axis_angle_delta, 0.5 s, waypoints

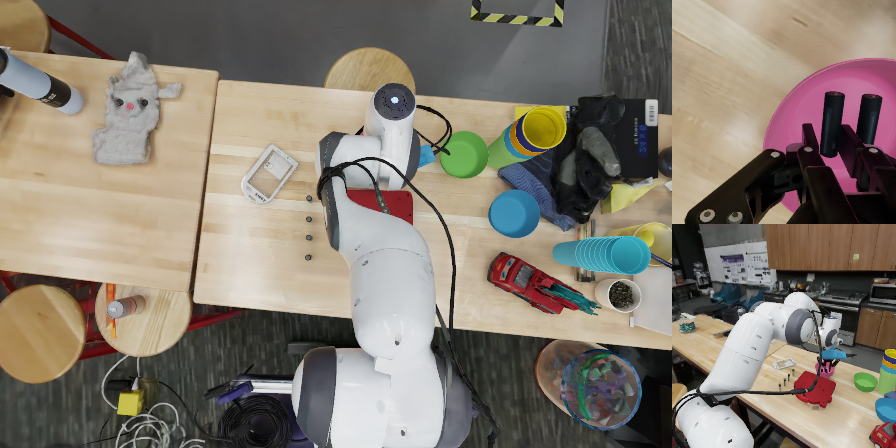R 694 -83 27, 1 0 -100, -40 92 0, 24. Camera 449 -3 963, 6 3 -100, -1 -100 -3

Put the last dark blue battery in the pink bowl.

position: -1.4 0.1 12.8; rotation: -0.12 0.99 0.10 0.7; gripper: 2.4
